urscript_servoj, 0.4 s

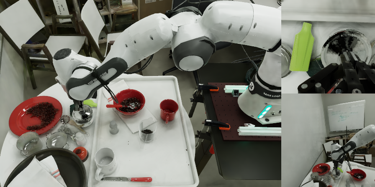R joints 1 80 -10 -49 13 128 -14, 761 -56 81, 0 0 -100, -10 99 0, 2. Camera 458 556 889, 2 -67 -74, -100 -3 0
servoj([0.0206, 1.3962, -0.1763, -0.8634, 0.2190, 2.2370, -0.2417])
rq_move(248)

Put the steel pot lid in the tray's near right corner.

servoj([0.0293, 0.9263, -0.1945, -1.4743, 0.2304, 2.4228, -0.3583])
rq_move(254)
